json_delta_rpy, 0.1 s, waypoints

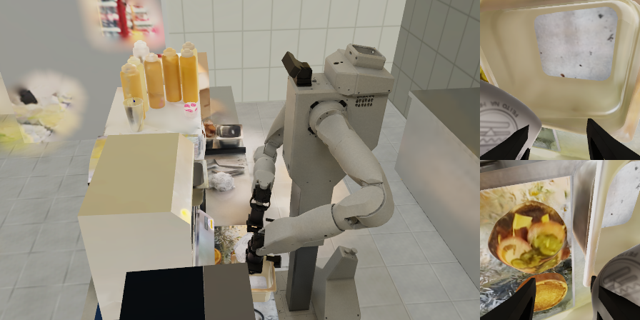R 333 273 151, 23 28 -93, 14 94 31, 47. L 357 440 160, 11 -30 -95, 22 94 -27, 47. Camera 529 1580 1467, -9 -82 -56, -99 11 0

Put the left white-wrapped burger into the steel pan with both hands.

{"right": {"position": {"x": -9.4, "y": 37.3, "z": 3.7}, "rotation": {"roll": 1.4, "pitch": 1.2, "yaw": 2.0}, "grip": 0.60}, "left": {"position": {"x": -9.2, "y": 24.2, "z": 0.8}, "rotation": {"roll": -1.0, "pitch": 1.2, "yaw": 0.2}, "grip": 0.61}}
